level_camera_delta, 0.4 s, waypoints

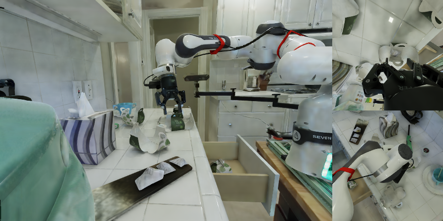R 27 166 715, 11 93 -34, 94 1 33, 69. Camera 450, -1 21 98, 100 2 0

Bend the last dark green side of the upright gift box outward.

R516521473502502500499
